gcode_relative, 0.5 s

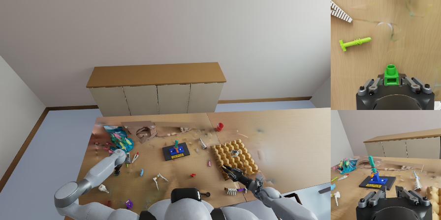R 346 -338 214, 74 59 -32, 57 -80 -17, 23. L 404 449 20, -3 27 -96, -99 -12 0, 30. Camera -54 53 1290, 66 -1 -75, -4 -100 -2

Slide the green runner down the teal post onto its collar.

T1 G91 G1 X0.0 Y0.0 Z0.0 A0.0 B0.0 C0.0 S23.5
T2 G91 G1 X4.5 Y-12.0 Z43.2 A0.0 B0.0 C-1.8 S0.0
